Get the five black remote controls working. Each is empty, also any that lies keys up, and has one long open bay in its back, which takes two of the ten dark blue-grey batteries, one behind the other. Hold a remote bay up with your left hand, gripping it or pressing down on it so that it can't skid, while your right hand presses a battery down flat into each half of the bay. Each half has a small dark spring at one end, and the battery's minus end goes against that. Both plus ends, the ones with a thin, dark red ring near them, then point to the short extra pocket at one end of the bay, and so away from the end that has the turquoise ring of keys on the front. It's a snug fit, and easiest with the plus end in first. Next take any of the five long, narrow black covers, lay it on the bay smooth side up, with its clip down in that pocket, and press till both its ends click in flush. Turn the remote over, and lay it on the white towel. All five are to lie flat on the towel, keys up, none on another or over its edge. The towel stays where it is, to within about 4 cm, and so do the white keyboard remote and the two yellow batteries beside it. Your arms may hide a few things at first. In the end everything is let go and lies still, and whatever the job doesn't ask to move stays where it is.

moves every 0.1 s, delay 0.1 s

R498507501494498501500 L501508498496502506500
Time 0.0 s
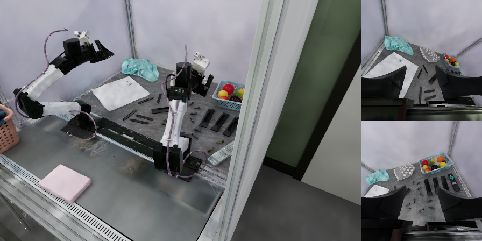C539 R524643493550512586583522448088 L398640562551502586580461454089

R495514502488496502500 L502516496492503512500
R493520502483495503500 L503522494489504517500
R492520502481494503500 L502520491489506519500
R491517501482493503500 L501517489490507520500
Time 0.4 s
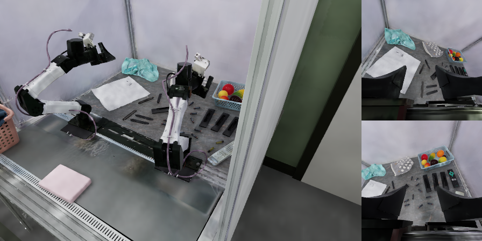C539 R524648494548523584583518447088 L399647562551516584583465457089

R490516499482493502500 L499517488491507520500
R490515499482492502500 L500517488490507520500
R490515499482492502500 L500519488490507521500
R490515499482492502500 L499518489490506521500
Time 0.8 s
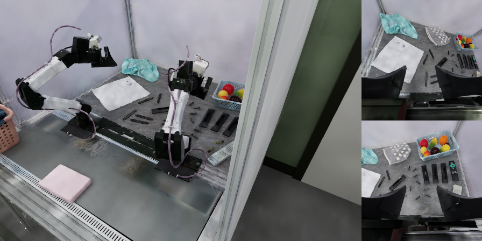C539 R522656494542542580585512449088 L400654559551537577586475455089

R490516499482492502500 L497518489490506521500
R490514499483492502500 L496515490492506519500
R490510499486492502500 L495511491493505516500
R492506499489493501500 L496507493495504514500
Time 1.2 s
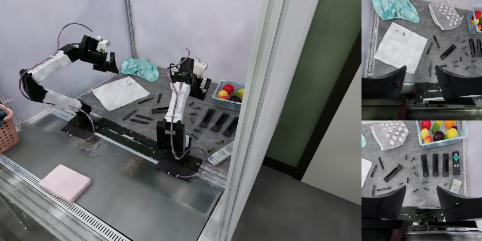C539 R519663495536559573588505452088 L401662557546558568587486453089

R493499499494495500500 L496500495498503509500
R494497499495495500500 L496496496500503507500
R495496500496496500500 L496495497500503506500
R496497501495496500500 L498496497499503506500
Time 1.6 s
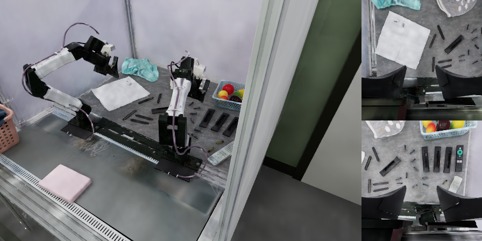C539 R518666494532567567589503455088 L401667555541567562587493451089

R496499501495496500500 L499497497499503507500
R495499501495495500500 L499498497499504507500
R496496501497496500500 L499496498500503505500
R496492501499496500500 L498492499502502503500
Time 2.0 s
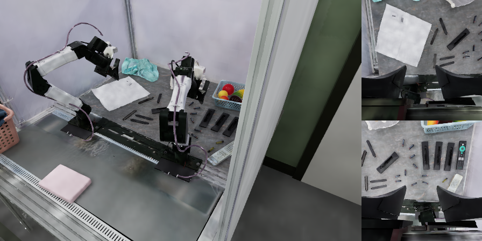C539 R517669494529572563590501457088 L401670554537573558586496449089

R497490501501497499500 L499489500503502501500
R498489501502497499500 L499488500503502500500
R498489501502497499500 L499487501503501500500
R498489501502498499500 L499487501503501500500
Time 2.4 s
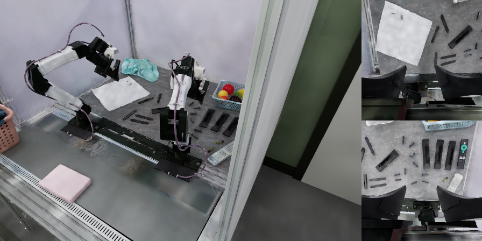C539 R517670494528574562591500458088 L400670554536574557586498449089

R499490501502498499500 L500489502503501500500
R499495501 L500495501
hold
hold
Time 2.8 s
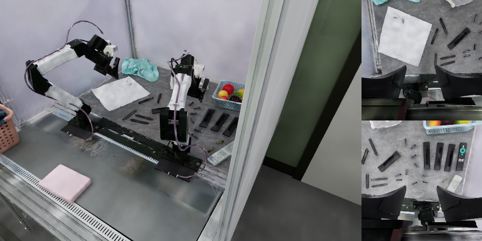C539 R516667495528572563591500459088 L400667554536573558585499448089

hold
hold
R501508512498501501500 L510508498501504498500
R502517525495502503500 L519515496503508496500
R503523535493503505500 L526521495504511494500
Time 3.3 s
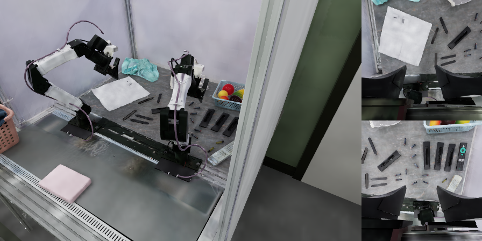C539 R516667495528572563592500460088 L400667554536573558585499447089

R503526542493505506500 L530526495504512493500
R503524545495506506500 L533523497505512490500
R503519544498506506500 L536520498506513489500
R503515545500506506500 L538520497506514488500
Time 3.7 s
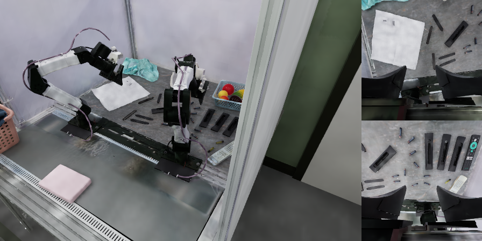C539 R517678504525583550591498459088 L407675552543571555579500438089

R502515546500506506500 L539518496506514488500
R503517544499507506500 L539517496506514488500
R503520544498507506500 L539517496506514487481
R503520543498507506500 L539518496506515487481
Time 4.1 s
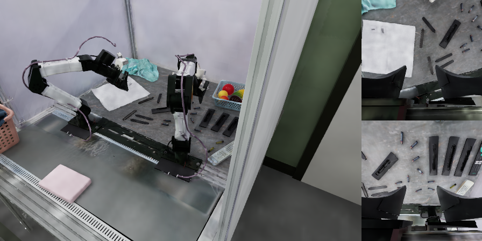C539 R518685516522588543590499456088 L415683551554566552571499429089

R503519542498507506500 L539519495505515488486
R503520542497507506460 L540519494505515488500
R503521541496507506460 L541519494505516488500
R503521539495507506460 L539518493505515488500
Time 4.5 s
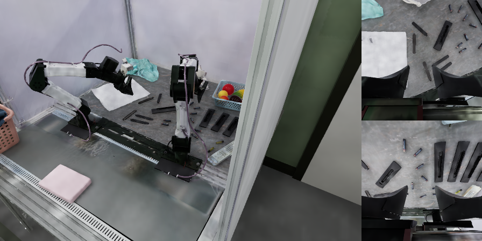C539 R518693530519592535588501452064 L425691549565560547560497420071

R503523537494507506480 L539518493505516488500
R503524534493507507484 L540517492506516487500
R502524530492507507494 L539516492506516487500
R502525528491507507500 L538516491506516487500
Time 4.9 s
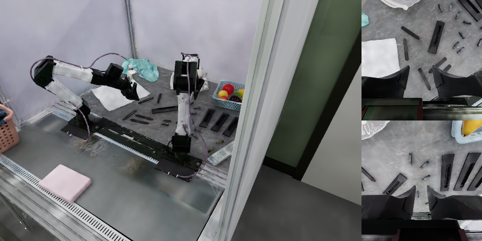C539 R519700545515594530586502449031 L435699548573555540549497413071

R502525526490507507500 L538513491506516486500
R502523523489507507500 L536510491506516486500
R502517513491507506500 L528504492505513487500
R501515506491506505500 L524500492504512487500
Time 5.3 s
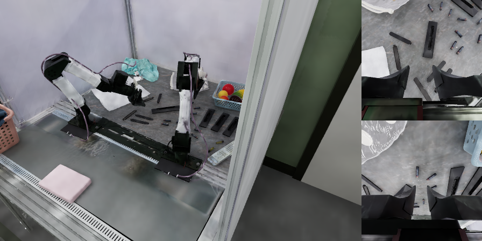C539 R519707556511596525585503447031 L443707547580551533539498408071

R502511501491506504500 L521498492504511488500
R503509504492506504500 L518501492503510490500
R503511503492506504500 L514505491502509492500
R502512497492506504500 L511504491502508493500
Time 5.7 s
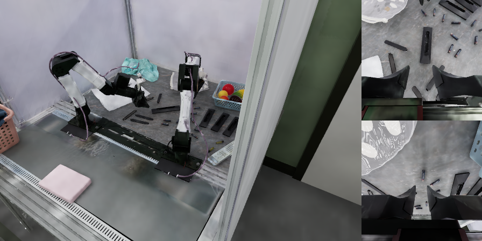C539 R519711562509597520584504445031 L450709547585544528532499405071

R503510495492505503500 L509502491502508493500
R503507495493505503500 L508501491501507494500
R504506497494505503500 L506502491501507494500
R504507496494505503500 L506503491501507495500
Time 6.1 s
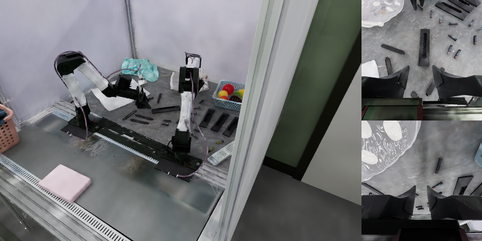C539 R519714566507598517583504444031 L453710546588541525527499404071

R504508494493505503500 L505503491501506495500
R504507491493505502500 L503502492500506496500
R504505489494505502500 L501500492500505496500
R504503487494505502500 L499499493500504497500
